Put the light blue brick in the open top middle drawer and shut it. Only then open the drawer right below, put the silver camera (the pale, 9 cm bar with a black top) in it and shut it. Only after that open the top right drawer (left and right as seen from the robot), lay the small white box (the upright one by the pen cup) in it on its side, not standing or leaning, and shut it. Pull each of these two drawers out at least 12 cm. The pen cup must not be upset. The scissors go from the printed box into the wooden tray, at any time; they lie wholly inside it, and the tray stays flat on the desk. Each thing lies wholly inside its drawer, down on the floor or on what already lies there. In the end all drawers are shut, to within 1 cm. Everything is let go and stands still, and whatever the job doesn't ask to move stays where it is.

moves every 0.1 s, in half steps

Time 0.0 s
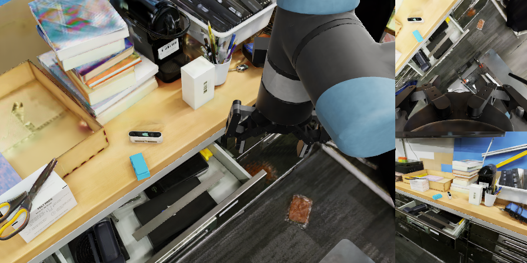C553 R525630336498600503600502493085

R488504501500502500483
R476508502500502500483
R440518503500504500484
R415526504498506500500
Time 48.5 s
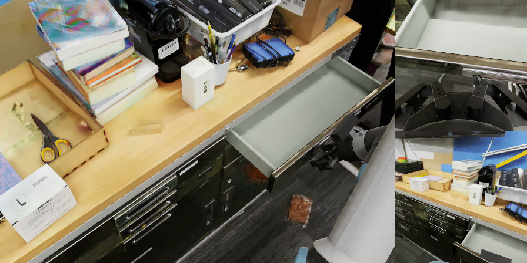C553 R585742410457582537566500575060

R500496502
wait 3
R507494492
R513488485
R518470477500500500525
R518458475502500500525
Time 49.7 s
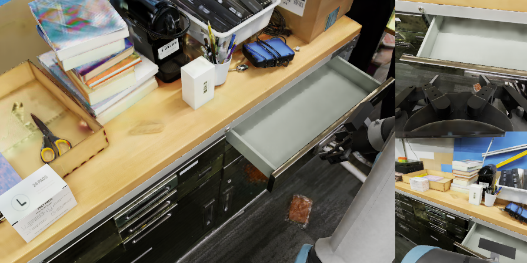C553 R586721405455580539566500575085

R425380504507502509500
R405396511509502509500
R382412517509504511500
R378418519509504511500
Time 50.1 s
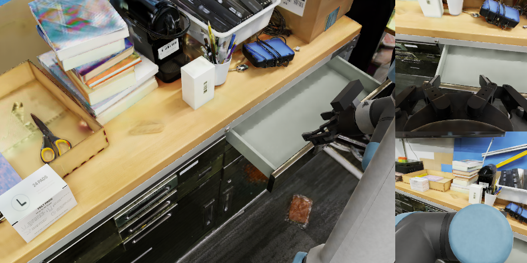C553 R569702407452575545567500574085

R374420521509504511500
R376420519509502509500
R376418519509502511500
R376418519509502511500
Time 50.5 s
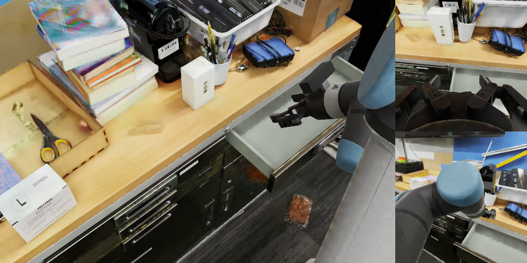C553 R547688411448569550569500573085

R374420523511504511500
R374422525511504511500
R371440536511504511500
R370458546509504509500
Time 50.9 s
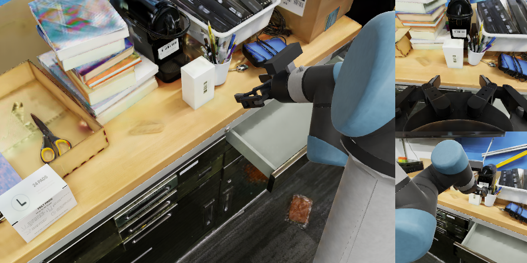C553 R524675416444562555571500571085

R386486552508502507500
R402502549506502506500
R437514537504502504500
R456512527504502504500
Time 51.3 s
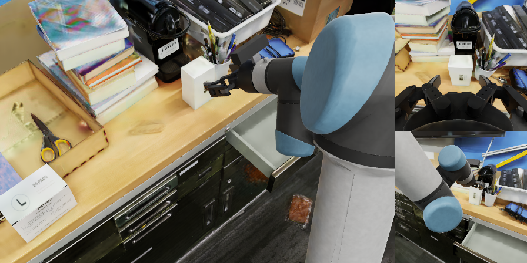C553 R508674424443558558571500570085

R481508513
R490504505
hold
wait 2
R493510508
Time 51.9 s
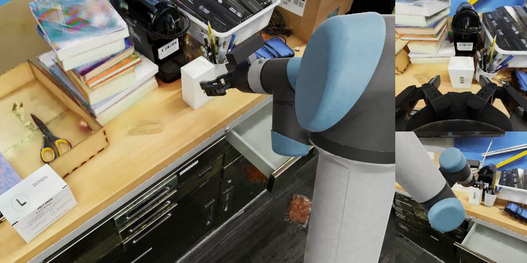C553 R506675425443557559572500570085

R487516515500502500500
R473530534500506500500
R462540547500510500500
R462540547500508500500
